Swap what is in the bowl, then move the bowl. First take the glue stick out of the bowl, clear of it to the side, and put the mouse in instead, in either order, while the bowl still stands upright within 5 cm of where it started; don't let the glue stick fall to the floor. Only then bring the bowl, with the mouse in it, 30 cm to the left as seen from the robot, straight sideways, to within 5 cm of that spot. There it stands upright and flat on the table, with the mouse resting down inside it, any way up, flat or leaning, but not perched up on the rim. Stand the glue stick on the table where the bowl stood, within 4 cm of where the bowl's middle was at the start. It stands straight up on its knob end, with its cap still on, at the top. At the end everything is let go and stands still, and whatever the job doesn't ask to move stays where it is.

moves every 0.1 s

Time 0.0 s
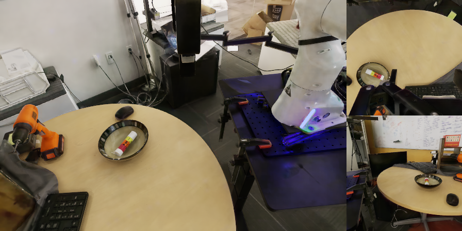C544 R501537322497600497502497400088e613458371

R493511506498505499500
R487521512497511498500
R474541524494522496495
R463557532491531494495
R457568537488537492494
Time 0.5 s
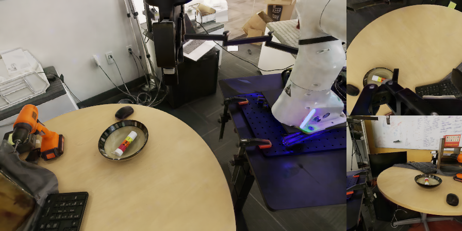C544 R496545327499600493486493401082e610457370

R454573538487541491500
R454572536486542491495
R454569534487543491500
R455566532487543491495
R455564532487544491500
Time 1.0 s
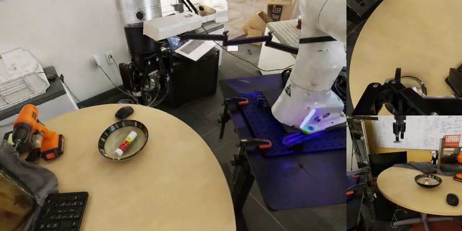C544 R480574344501597475434482427075e586457370

R454563532487544491495
R452562532487544491500
R449563533487543491495
R447564533487543491500
R446566535487543491495
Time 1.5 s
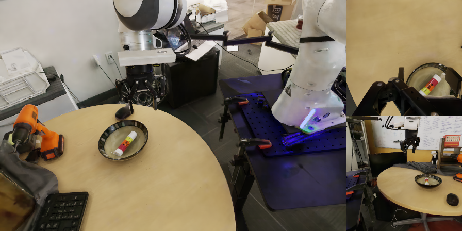C544 R466597358494592461405483475068e562463373

R444568536487544491500
R442570538487543491495
R441572539487543491500
R443569537489539492500
R446565535490535493500
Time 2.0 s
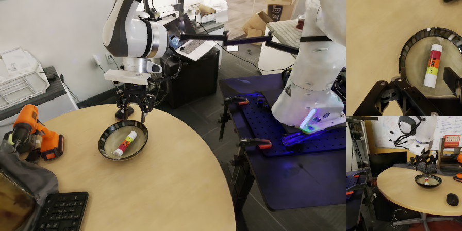C544 R451621372482587454404495527063e540478380

R455550526492527496500
R462536518494520497500
R471519509496513499500
R478507503497508500500
R483500500498505501500
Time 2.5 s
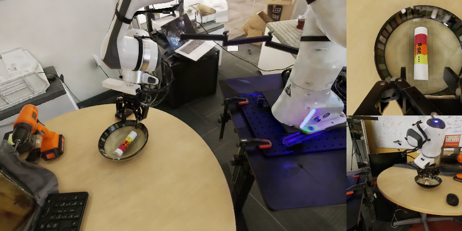C544 R444633378478586453410501544063e530489384

R487498499499504501500
R489498499499504501500
R491499499499503501500
R492500500
R495501500
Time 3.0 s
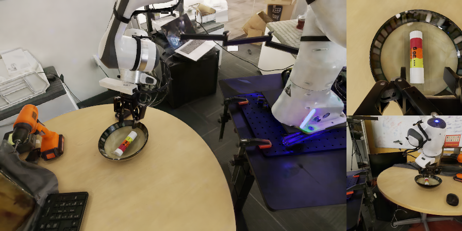C544 R441633378476585453411500546063e530490384

R497501501
hold
hold
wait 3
R500508495
R499515490
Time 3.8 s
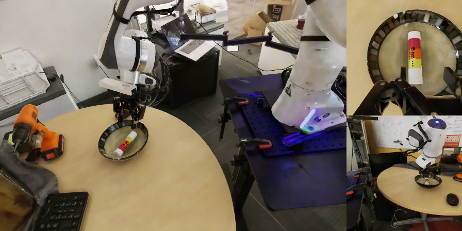C544 R440633378475585453412500547063e529491384

R496529482500499500500
R493540477
R491541479
R490539482501497501500
R490529488501497502500
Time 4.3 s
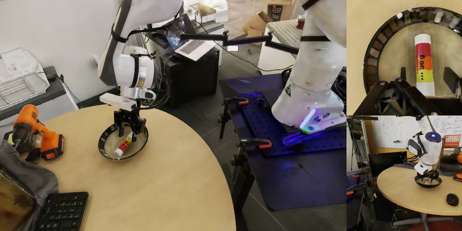C544 R439645370476585452412502548063e524498383

R491520492501497502500
R493510496502498502500
R495505499502498502500
R497501499502498502500
R498500499501498501500
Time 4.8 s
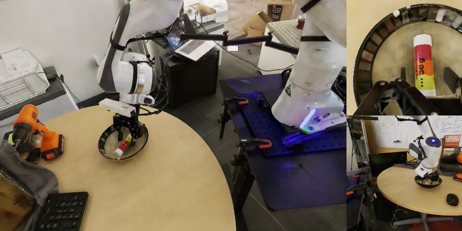C544 R437649369476585452412501548063e522502383

R499501499501497501460
R500501499501497501460
R500501499501498501460
R501501500501498501460
R500501501501499500460
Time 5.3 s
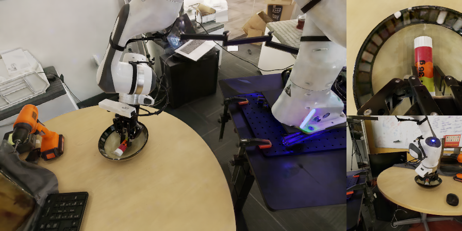C544 R437649368475584452411500546031e522503383

R500501502501500500469
R501501502500500500471
R501501501500500500471
R501501501500500500471
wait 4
R501486501
R502472500501500499490
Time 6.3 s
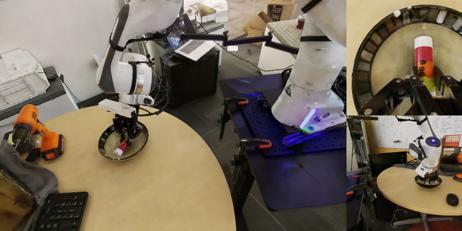C544 R437649368475585453411499546028e522503382

R509454499512500493490
R517438496523501487490
R523436490527501485490
R526439484526501486490
R525458488517502491490
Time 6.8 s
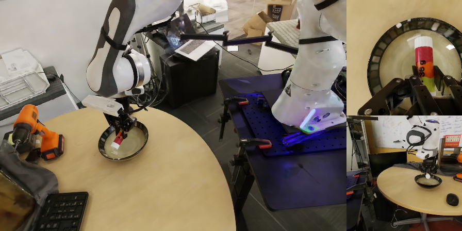C544 R437635368485595474410499544028e527492366

R524476498509502493490
R521489507503502495490
R518494511501502496490
R515494508500502497490
R513492502500501497490
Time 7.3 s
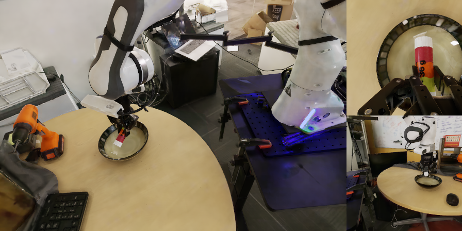C544 R441631368489598482411498546028e531488360

R510491498
R507491496
R504493496
R503497497
hold
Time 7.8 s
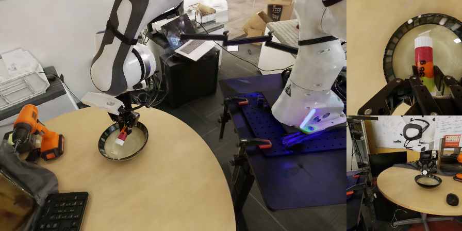C544 R443628368490598482411500546028e533485361

R500503500
R499503500
R498502500
R497502500
R497502501
R497502501
R497502501
R497502501
R497502501
R497502501
R497502501
R497502501
R497502501
R498502501
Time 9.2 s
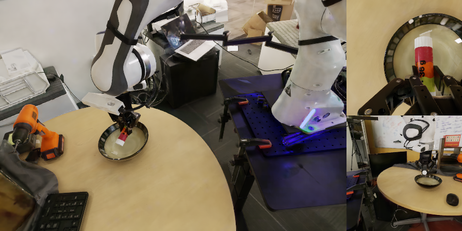C544 R443629367491598481411500546028e533486362

hold
hold
hold
R506494499506500497490
R512489497512500494490
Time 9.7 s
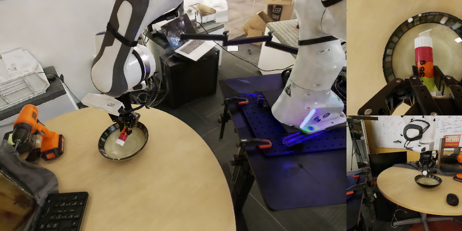C544 R443629368491598482411500546028e532486361

R526481492523501488490
R538474485531501484490
R549475480536502482490
R556479479539502482490
R560487484540502482490
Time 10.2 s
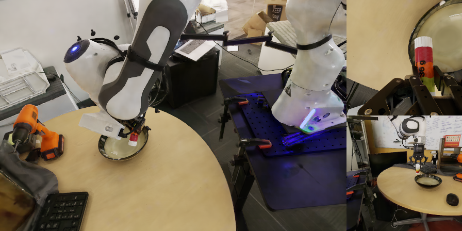C544 R457622362514596523411502545028e540486340

R560495490541502482490
R555508493542502482490
R549517494542501482490
R540533495540500483490
R533547496538500484490
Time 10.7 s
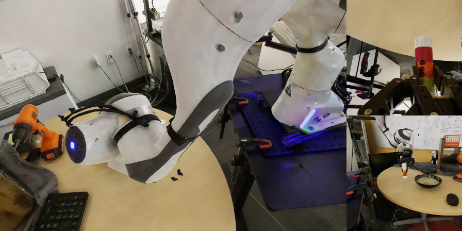C544 R480626358536568564412502547028e545499320

R518552498527500489490
R506550500517499493490
R497536501509500497490
R495522499503501498490
R496510495
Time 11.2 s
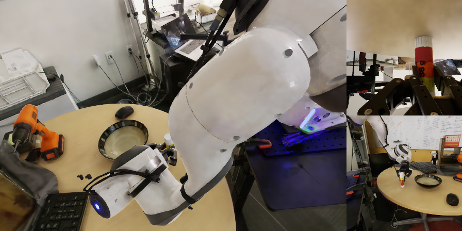C544 R484641359539550578411499545029e541522311

R496508493498503500490
R498508493497502500490
R500508494497502500490
R502508493497502500490
R502508493497502500490
R502507493497502500490
R502507493497502500490
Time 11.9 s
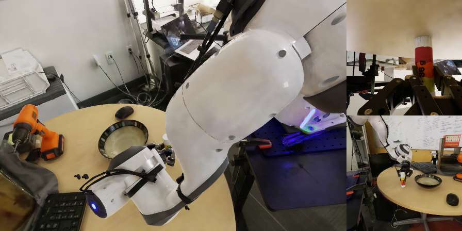C544 R482641359539550577411499546028e540523312

R502507493
R502507493
R502507493
R502507493
R502507493498501500531
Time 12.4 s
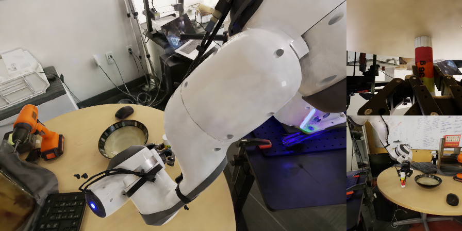C544 R482641359540550577411499546028e540523312

R502507493498501500531
R502507494498501500531
R502505496498501500523
R501502498499501501514
R500500499499501501505
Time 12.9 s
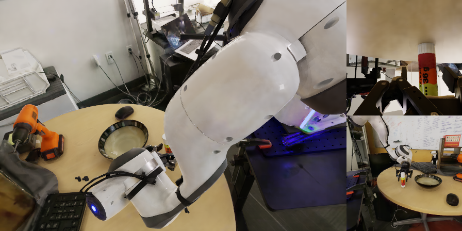C544 R483643357540551576412500547060e540524312

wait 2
R500498501
R500498501
R500498501
R501498501
R501498501
R500489497
R499481494
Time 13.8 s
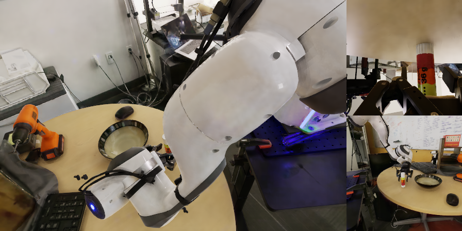C544 R482643357540552576412499547060e540522313

R497458489495501503500
R496437485490503507500
R491423497483505511500
R488418510476507514500
R482430532473507514500
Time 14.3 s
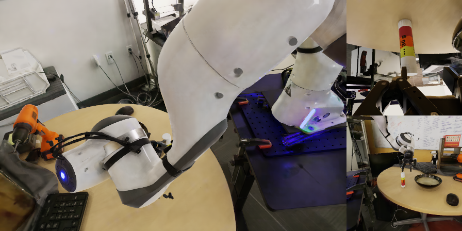C544 R472623357534566567414493551060e543505317

R478444548473507513500
R473465557474506511500
R468481561476505511500
R462493561478504511500
R458499560480504511500
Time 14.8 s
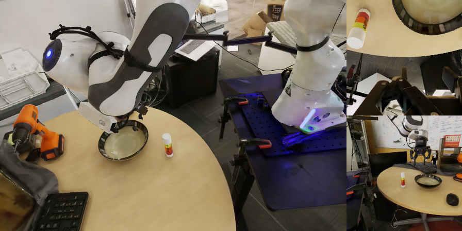C544 R459610378526586544421493560060e542487335

R455502558481503510500
R451503556482502510500
R447512554482502511505
R445520553482502511505
R447540550483501511514
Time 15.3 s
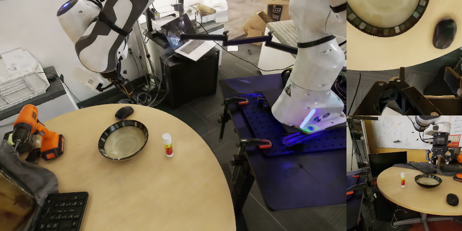C544 R441611405512598518427496568067e531489355

R449556547485501510510
R455566539487500508517
R459569532489500507509
R466557520491499505510
R472543511494498504500
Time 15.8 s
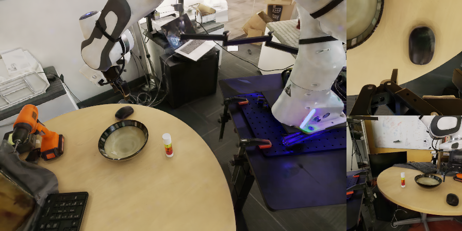C544 R430630421502600503431499573086e521503372

R479526502496497502500
R484514496498497502500
R488508493498496501500
R492506493499496500500
R494507495499496500500
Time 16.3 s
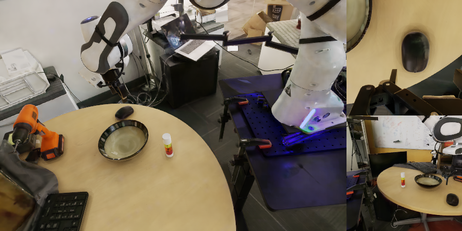C544 R426633422499600501431499572088e519508374

R496508496499497499500
R497508496
R498506498
R500503499
hold
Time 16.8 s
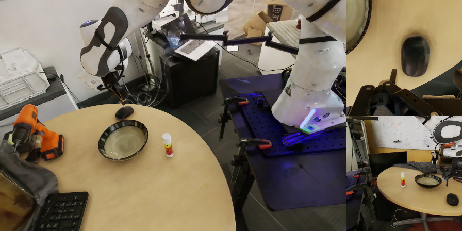C544 R425635421500600501429499571088e518510375

R501498499
R501497499
R501498499
R502499499
R502499499
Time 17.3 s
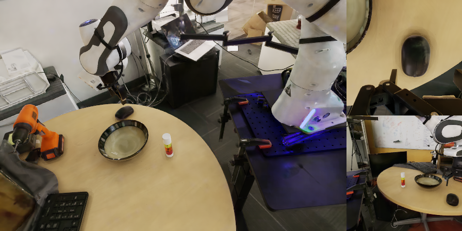C544 R425635421500600500429500571088e518511375

R502499499
R502499499
R502499499
R502499499
R502499499
R502499499
R502499499
R502499499
R502499499
R502499499
R503508499
R503518499
R503533499
R501546500
R497550503
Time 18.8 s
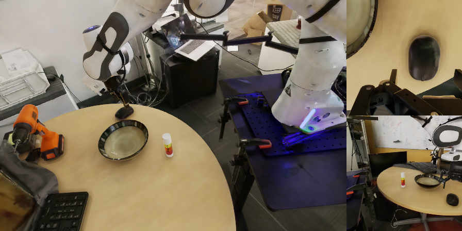C544 R428642418502600499430503571088e517513375

R494548506502500503500
R491537508502500503500
R487527508501500503500
R485516508501500503500
R485510507501499504500
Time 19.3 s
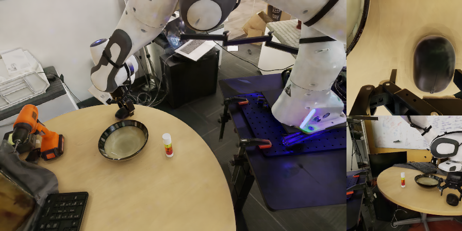C544 R430652418503600499430503572088e515519376

R486507506501499503500
R487507506501499503500
R487507506501499503460
R488508506501499503460
R490508506501499502460
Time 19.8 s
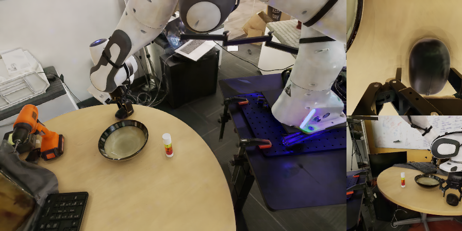C544 R427652419501600499430501572070e515520376

R493507504501499502460
R496504502501499501460
R498503500501500500460
R500503500501500500460
R501503500500500500460
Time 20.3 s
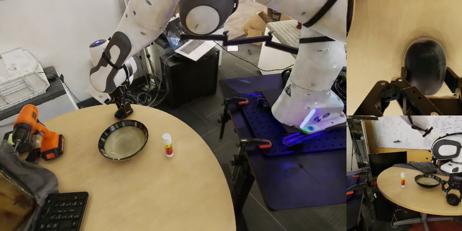C544 R426653420500600500430500571061e515521377

R501503500
R501503500
R501503500
R501503500
R501492500
R501480500
R503458494
R505437488
R509431482
R518434475
R524452478500501496490
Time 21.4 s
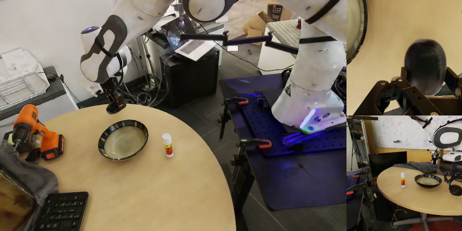C544 R421638417495600500429497570061e517514375

R527469485500501495490
R527482492500502495490
R525488497501502495490
R522488499501502495490
R520487499501502496490
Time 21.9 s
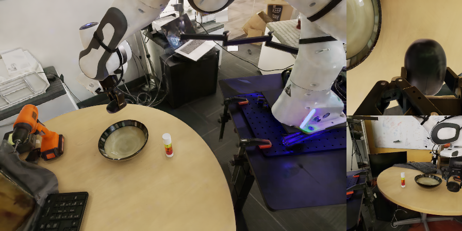C544 R423636415496600499429498570061e518509373

R517486498501502496490
R515489497500501497490
R511494498
R508499499
R504503501
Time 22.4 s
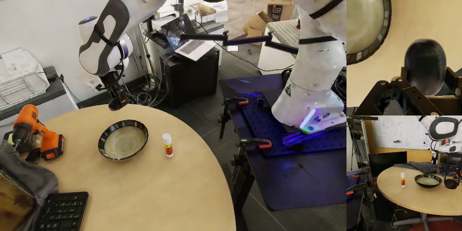C544 R428631414500600500430500571061e520504371

R500504501
R497504501
R496503501
R495502501
R495502501
R495502501
R495502501
R495502501
R495502501
R496503501
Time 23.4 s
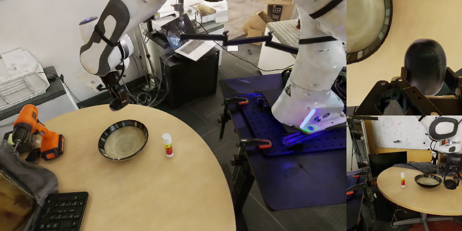C544 R428631414500600500430500571061e520504371

R497503501
R498503501
R499501501
hold
hold
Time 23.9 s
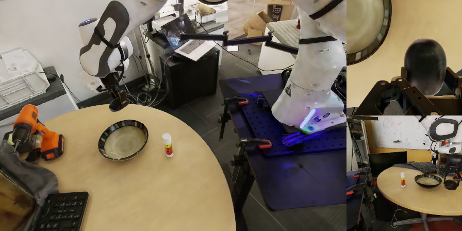C544 R427632414500600500429500571061e520505371

hold
R503499487500505500490
R506499473500509500490
R512499446500514500490
R520499423500518500490
R527500408500520500490
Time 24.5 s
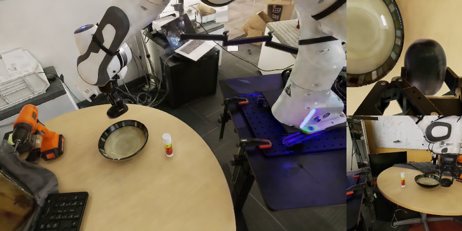C544 R427634404500600501437500578061e520505366

R532498403499521500490
R533509415499521500490
R532520429499520501490
R526533459499515501490
R519543482499510501490
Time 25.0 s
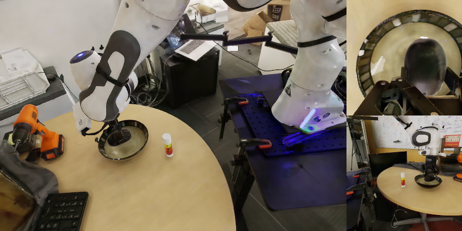C544 R434641370501600501456500590061e524503349

R512539499499506501490
R507532505499504501490
R503519504499503501490
R499510500498502501490
R498504497
